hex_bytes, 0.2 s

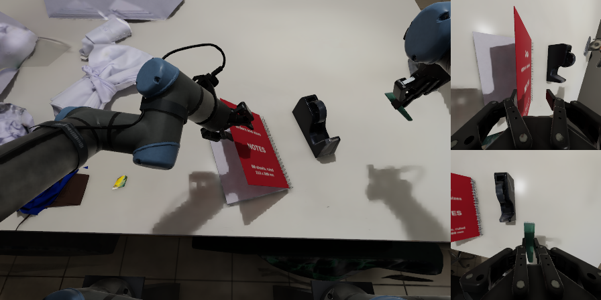R 443 478 388, -1 100 0, 97 1 26, 18. L 42 568 357, 55 82 15, 79 -57 21, 60. Camera 744, 0 88 47, 100 0 0

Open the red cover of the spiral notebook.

800800800800800800FFF7FAA6783C99580F8004DF
